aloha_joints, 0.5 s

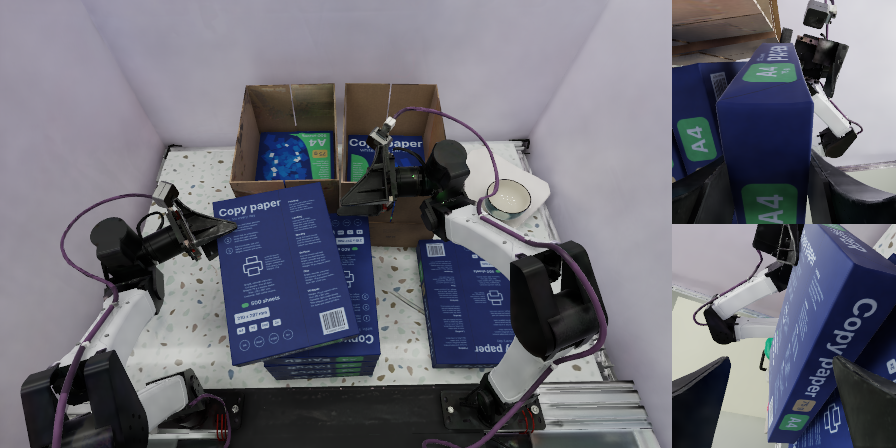R joints 19 101 67 46 -75 79, 311 -5 305, -8 99 6, 38 8 -92, 86. L joints 17 70 31 39 75 -82, 284 208 258, 54 -84 0, -13 -8 99, 48. Camera -80 -1 851, 54 1 -84, 0 -100 -2
[0.305, 1.214, 0.539, 0.687, 1.303, -1.427, 0.56, 0.340, 1.762, 1.177, 0.798, -1.302, 1.371, 0.99]

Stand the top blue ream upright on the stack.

[0.329, 1.136, 0.570, 1.051, 1.358, -1.629, 0.08, 0.352, 1.762, 1.221, 0.836, -1.331, 1.386, 1.00]
